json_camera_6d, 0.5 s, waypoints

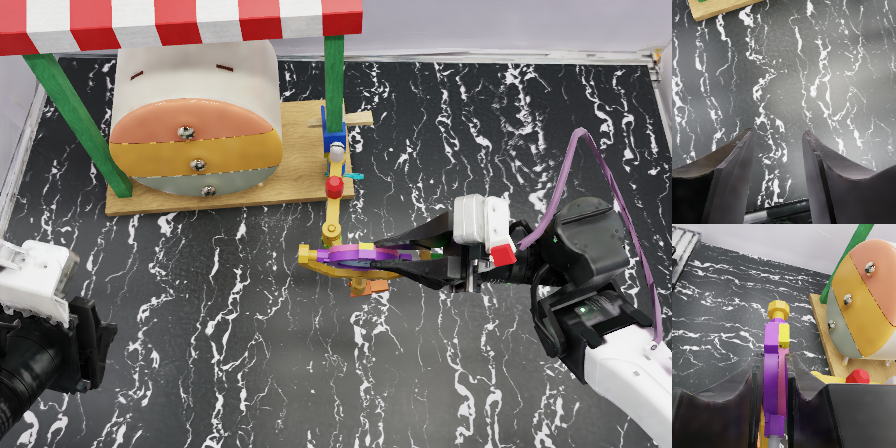R 52 32 641, -100 -6 1, 6 -98 19, 16. L -263 107 634, 20 -47 86, 97 21 -11, 36. Camera 853, 0 -44 -90
{"right": {"position": [0.052, 0.032, 0.641], "rotation": [0.001, -0.188, -0.982, 0.057, -0.980, 0.188], "gripper": 0.016}, "left": {"position": [-0.263, 0.107, 0.634], "rotation": [0.128, -0.855, -0.502, 0.972, 0.208, -0.107], "gripper": 0.036}}

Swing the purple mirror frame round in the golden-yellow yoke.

{"right": {"position": [0.053, 0.026, 0.643], "rotation": [0.011, -0.361, -0.933, 0.052, -0.931, 0.361], "gripper": 0.001}, "left": {"position": [-0.263, 0.107, 0.634], "rotation": [0.126, -0.856, -0.502, 0.972, 0.207, -0.108], "gripper": 0.036}}
